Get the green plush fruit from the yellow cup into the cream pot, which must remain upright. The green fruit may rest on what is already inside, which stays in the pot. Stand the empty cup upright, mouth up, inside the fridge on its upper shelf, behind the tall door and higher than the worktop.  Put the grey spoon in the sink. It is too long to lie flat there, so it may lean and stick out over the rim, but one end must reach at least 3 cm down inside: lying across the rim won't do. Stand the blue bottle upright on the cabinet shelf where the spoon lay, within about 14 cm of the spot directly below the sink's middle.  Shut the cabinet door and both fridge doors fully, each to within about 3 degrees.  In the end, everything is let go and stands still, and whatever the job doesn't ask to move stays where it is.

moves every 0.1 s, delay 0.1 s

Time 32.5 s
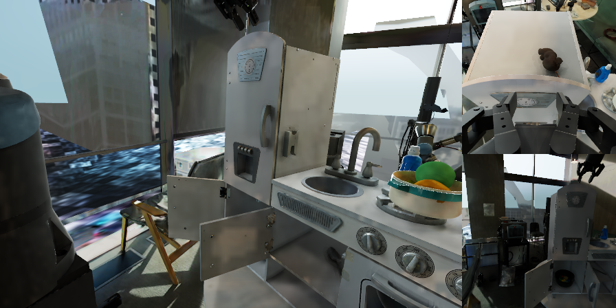C514 R515448426556571543560500420057

R499498500500500500521
R499498500500500500509
R499498500
hold
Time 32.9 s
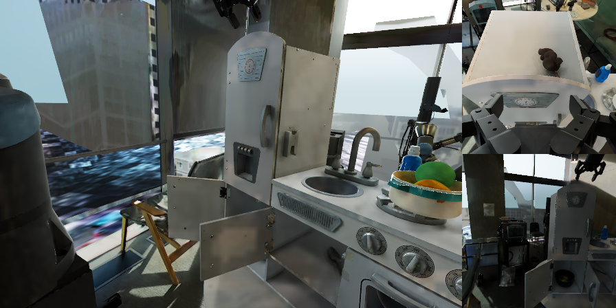C514 R515448426556571543560500420084

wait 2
R502506498
R509525495499500500500
R517552489498501500500
R523579481496501501500
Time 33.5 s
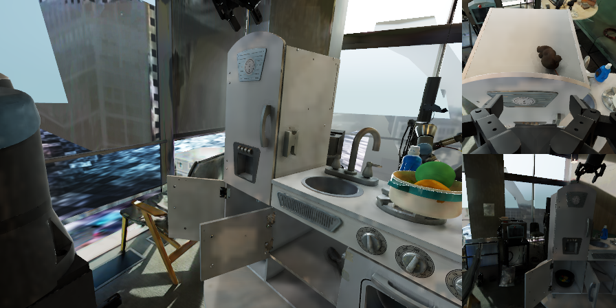C514 R516452425556571542560500420085

R523597472496502502500
R518608462495501502500
R510609454495502502500
R499603449495501502500
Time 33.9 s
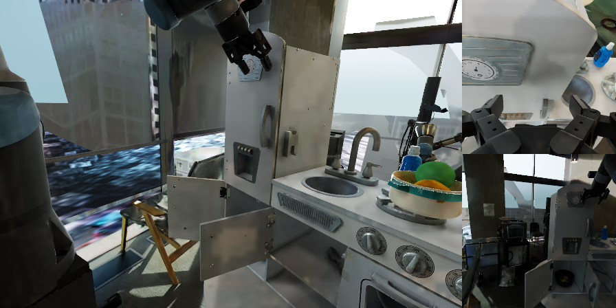C514 R524485414556574538559497419085

R490591449496502502500
R484575453496501502500
R483557462497501502500
R487535476
